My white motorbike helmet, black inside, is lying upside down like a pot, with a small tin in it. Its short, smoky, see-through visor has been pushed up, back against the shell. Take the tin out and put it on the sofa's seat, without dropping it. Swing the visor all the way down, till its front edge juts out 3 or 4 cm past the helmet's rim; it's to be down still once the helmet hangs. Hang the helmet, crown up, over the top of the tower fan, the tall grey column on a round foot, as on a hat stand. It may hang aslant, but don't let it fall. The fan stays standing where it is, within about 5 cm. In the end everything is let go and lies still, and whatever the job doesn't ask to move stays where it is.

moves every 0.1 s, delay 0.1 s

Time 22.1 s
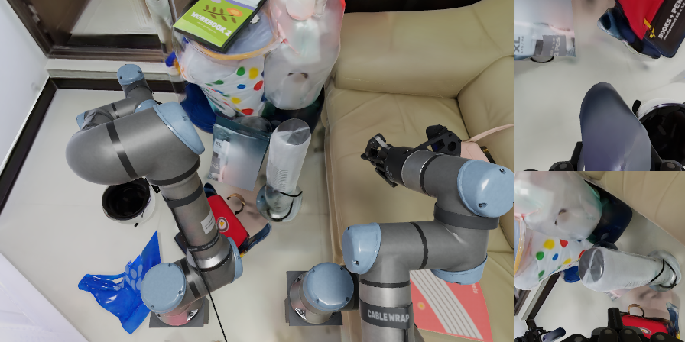C561 R565658350477573564553564445000 L409751431500600500458500409053

L618426548500547500490
L594442534500537500490
L631420532500549500490
L603437521500538500490
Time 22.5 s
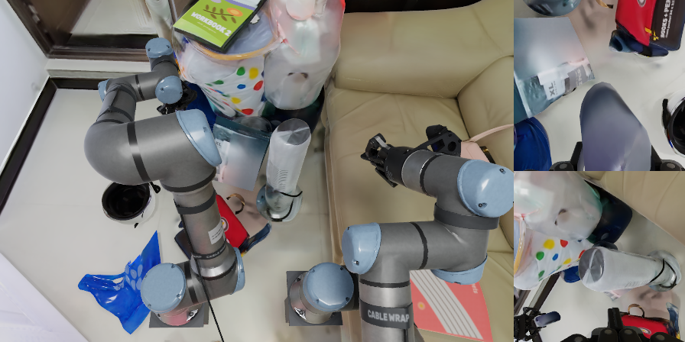C561 R565658350477573564553564445000 L431738440500600500433500426053

L639416513500550500490
L609434506500539500490
L641414493500550500490
L609433491500538500490
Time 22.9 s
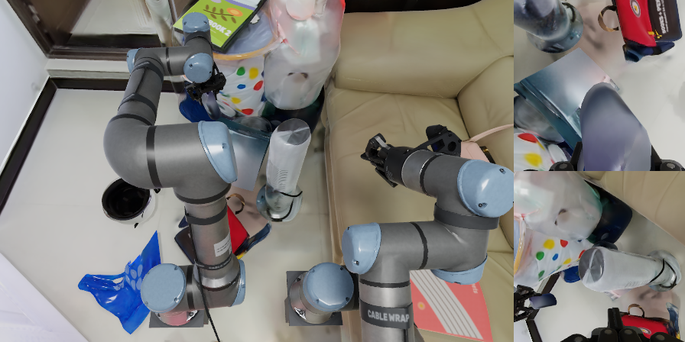C561 R565658350477573564553564445000 L460720445500600500410500456053

L636415474500548500490
L604435476500537500490
L626420457500545500490
L595439464500535500490
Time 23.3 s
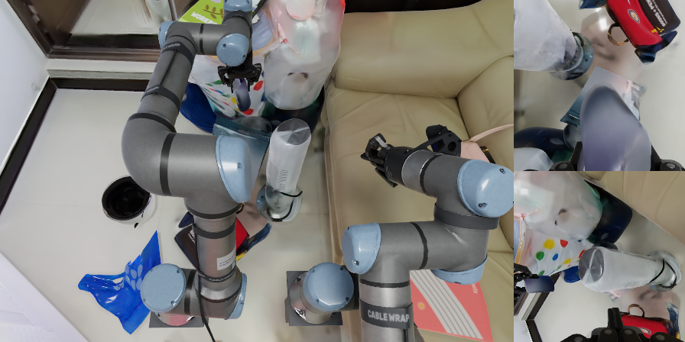C561 R565658350477573564553564445000 L493700440500600500400500494053

L610427447500541500490
L581445457500531500490
L590436443500536500490
L589435434500537500490
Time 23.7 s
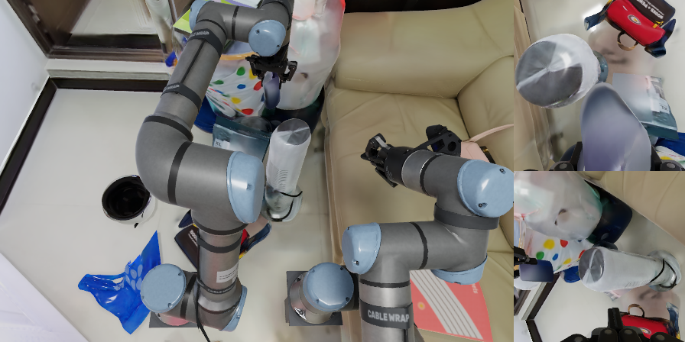C561 R565658350477573564553564445000 L514686430500600500402500522053

L570448446500530500490
L562452446500528500490
L546464457500521500490
L531475470500515500490
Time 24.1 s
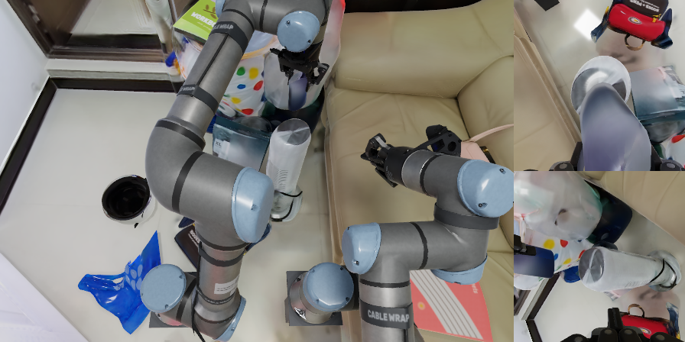C561 R565658350477573564553564445000 L534671415500600500413500549053

L519484481500509500490
L510491490500505500490
L504496495
L502498498
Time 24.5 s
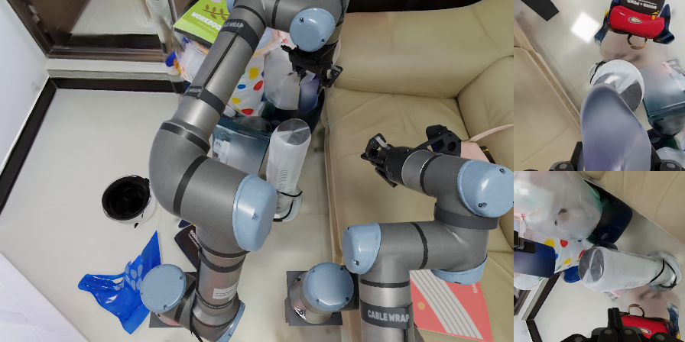C561 R565658350477573564553564445000 L538668410500600500417500555053

hold
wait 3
L510510504500503500490
L537535512500510500490
L577573520500520500490
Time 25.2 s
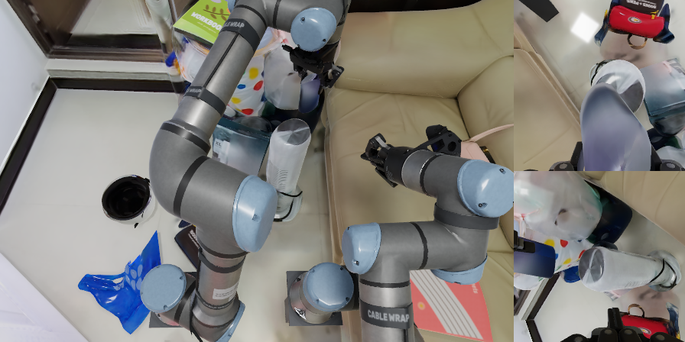C561 R565658350477573564553564445000 L539668410500600500417500556053

L572570519499519500490
L605606517499528500490
L583585511499522500490
L612620502500530500490
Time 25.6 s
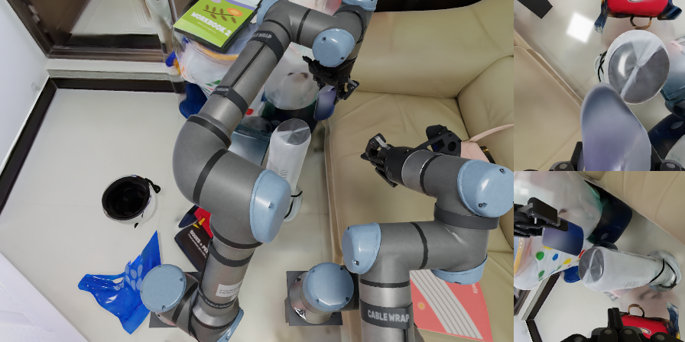C561 R565658350477573564553564445000 L560688415500600500430500571053

L588596498500523500490
L611627485500530500490
L585600485500523500490
L598622472500527500490
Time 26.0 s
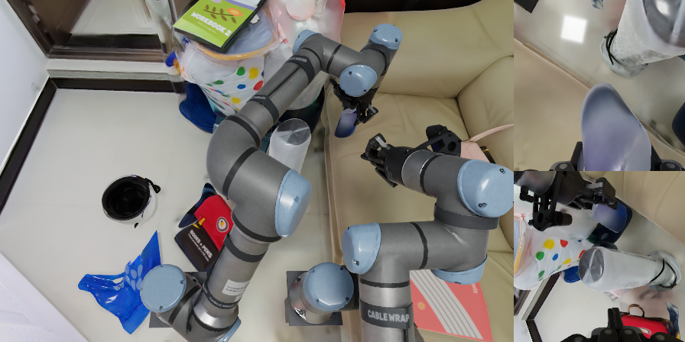C561 R565658350477573564553564445000 L581710414500600500445500584053

L573594476500520500490
L576603468500522500490
L563589469499519500490
L546567476499514500490
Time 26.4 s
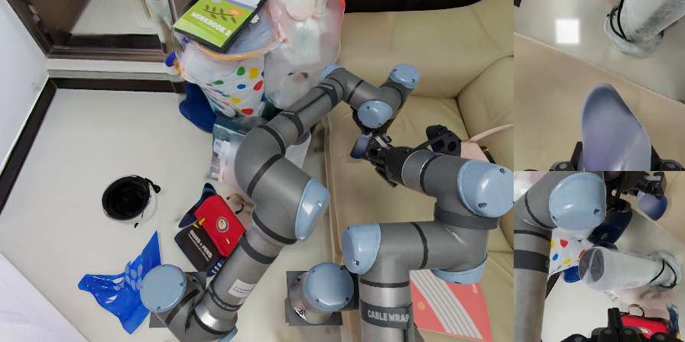C561 R565658350477573564553564445000 L601734408500600500462500593053

L529545484499509500490
L516526491500505500490
L507514495
L503508498
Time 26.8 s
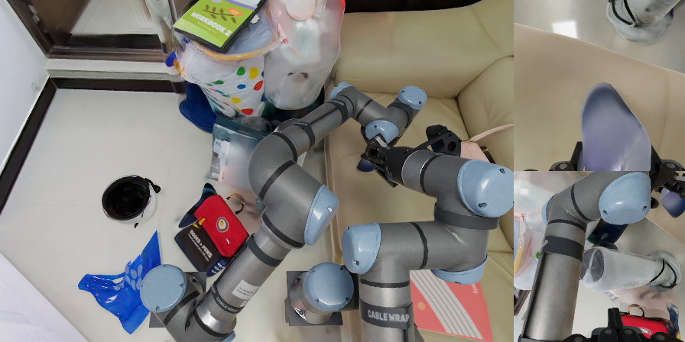C561 R565658350477573564553564445000 L610747404500600500471500596053

L501505499
L499504500
L498501500
hold
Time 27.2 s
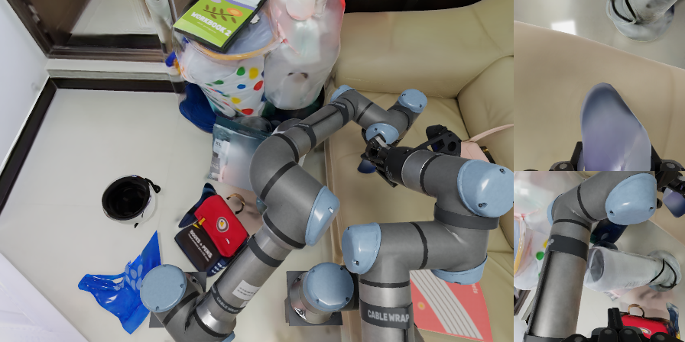C561 R565658350477573564553564445000 L611749403500600500472500596053

L498498501
L499498501
L499497501
L500497501
L500497501
L500497500
L501497500
L501498500
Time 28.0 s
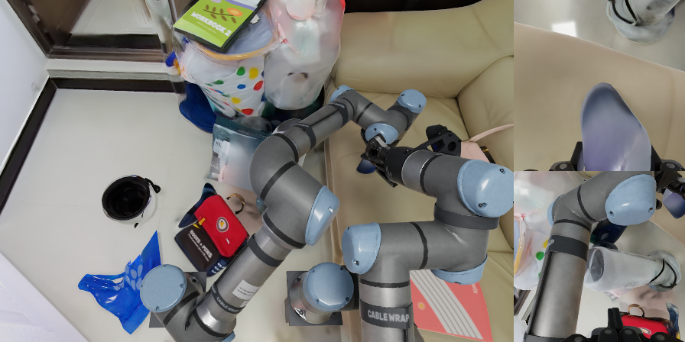C561 R565658350477573564553564445000 L610749403500600500472500596053

hold
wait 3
L501507500
L500513500
L500518500
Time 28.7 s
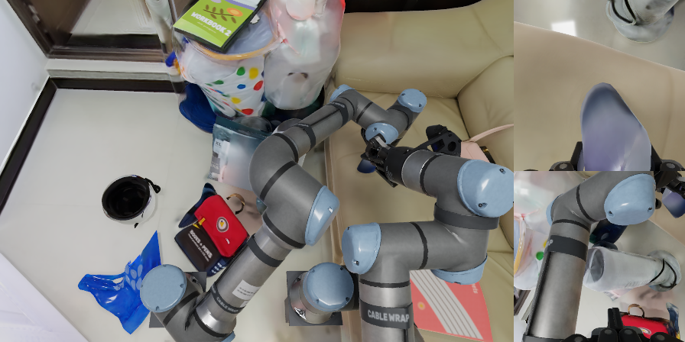C561 R565658350477573564553564445000 L611748403500600500472500596053

L499523499
L499520499499500501526
L499516499499500501526
L499511499499500501526
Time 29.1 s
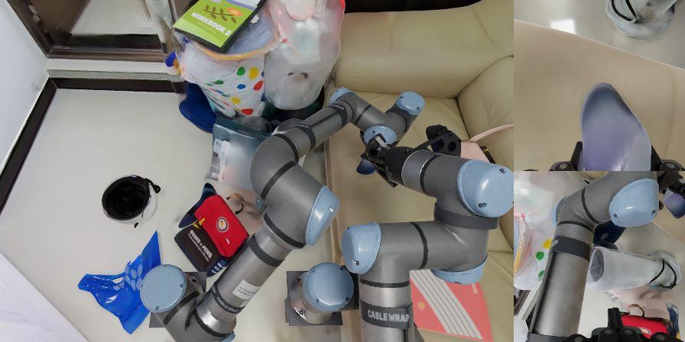C561 R565658350477573564553564445000 L611751403501600501472500596053

L499508499499500501526
L499507499499500501521
L499506499499500501506
L499505499
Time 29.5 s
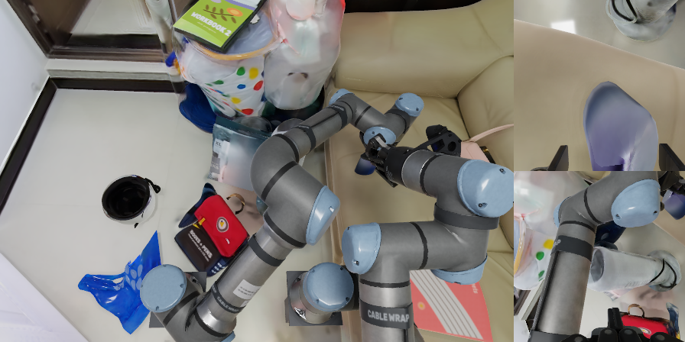C561 R565658350477573564553564445000 L611753403500600500472500596079

L499503499
hold
hold
hold
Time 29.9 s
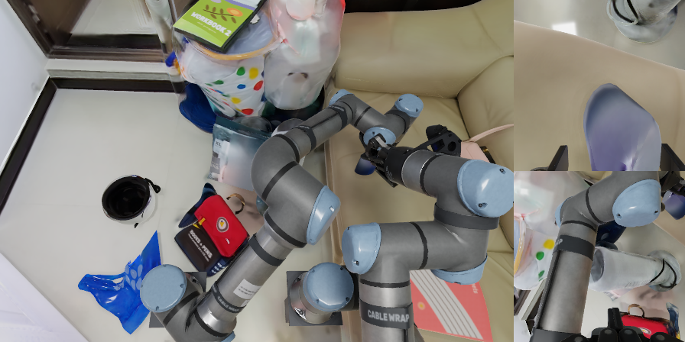C561 R565658350477573564553564445000 L610754403499600499472500596079

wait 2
L501493500
L501487500
L501481500
L500477501
L500473501
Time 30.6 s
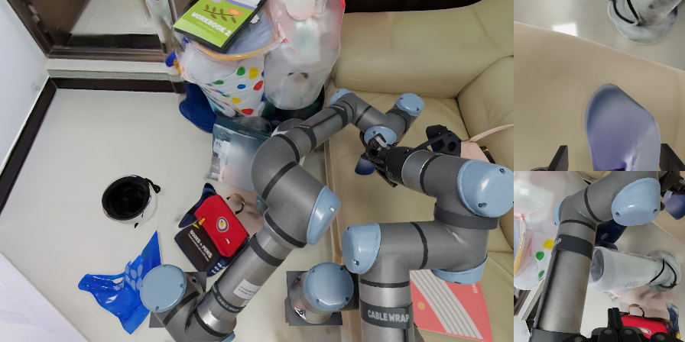C561 R565658350477573564553564445000 L610753403499600499472501596079

L500472501
L500471501
L500471501
L500477501
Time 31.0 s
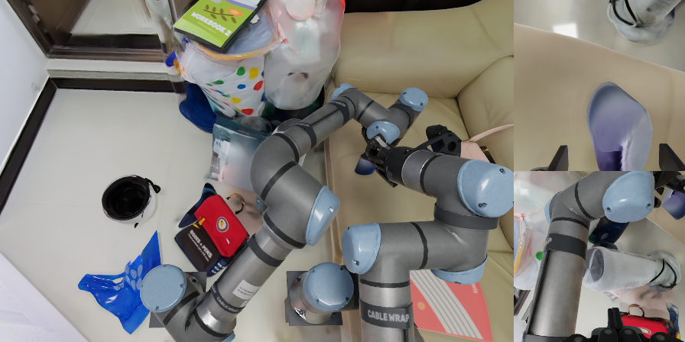C561 R565658350477573564553564445000 L610746403499600499472501596079

L500483501
L500489500
L500493500
L500495500
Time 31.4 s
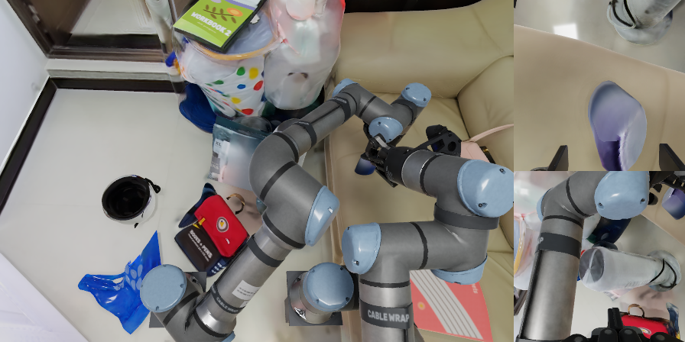C561 R565658350477573564553564445000 L610743403499600499472501596079

L500497500
hold
hold
hold
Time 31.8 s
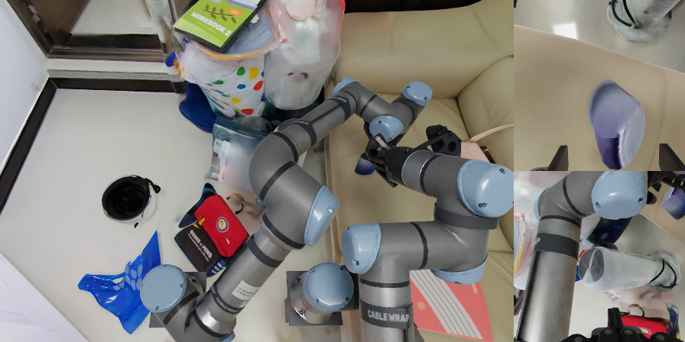C561 R565658350477573564553564445000 L610741403500600500472500596079

L500502500
L500502500
L500502500
L500502500
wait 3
L493496505500499500500
L472479516500496499500
L440455532500492498500
L403426545500488497500
L414434538500490497500
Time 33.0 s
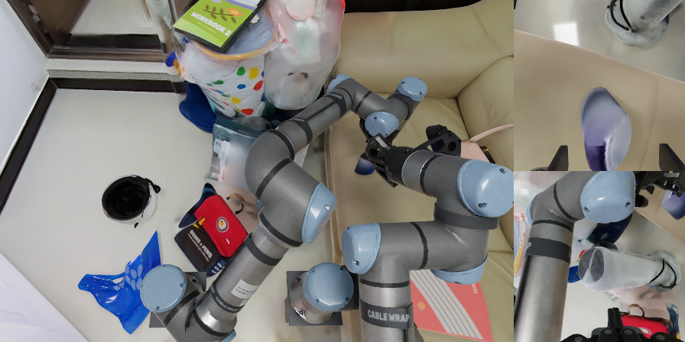C561 R565658350477573564553564445000 L602736408500600499468501595079

L386420539500487497500
L412439527501490498500
L385426525501486497500
L411443517501489498500
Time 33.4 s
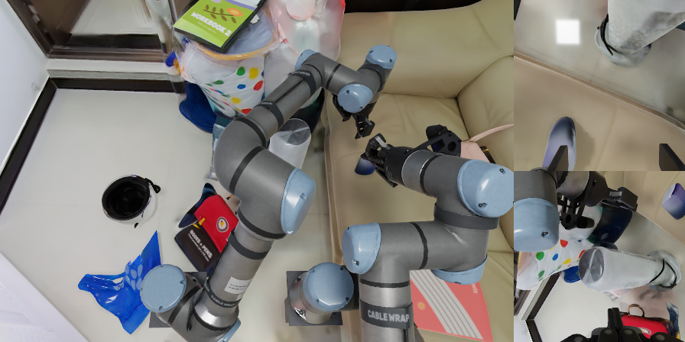C561 R565658350477573564553564445000 L580721417502600500460501591079

L383431512501486497500
L410447506501489497500
L387439499501487497500
L376436489501485497500
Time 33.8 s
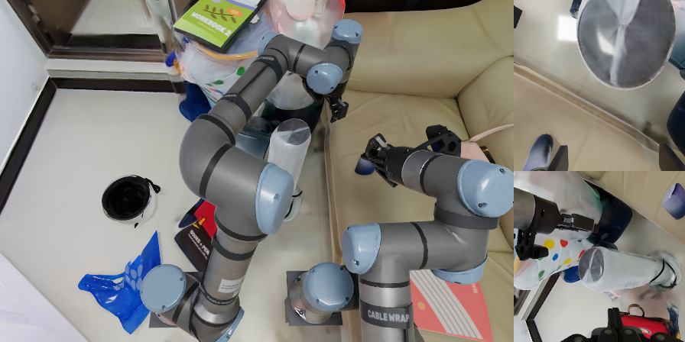C561 R565658350477573564553564445000 L556706421504600501450502587079

L399449488501488497500
L398451480501487497500
L410459477501488497500
L426467478501490498500
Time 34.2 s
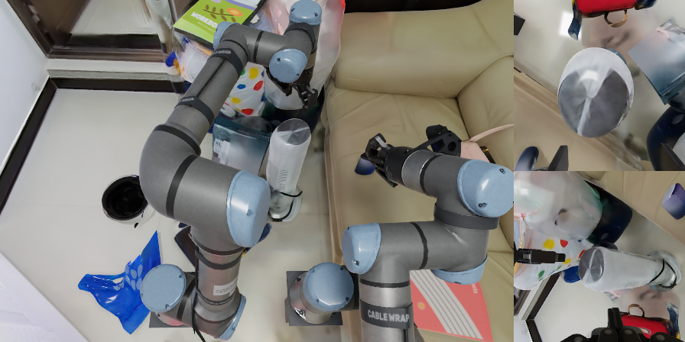C561 R565658350477573564553564445000 L527692418507600502440503580079

L448477483501493499500
L469486489501496499500
L484492493
L492495496
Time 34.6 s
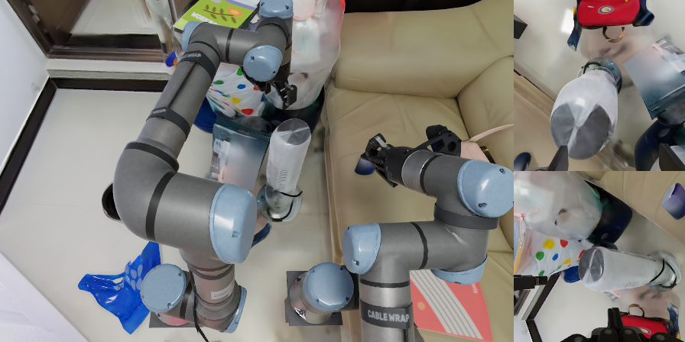C561 R565658350477573564553564445000 L515687414508600503436503576079

L496497498
L498498499
L499498499
hold
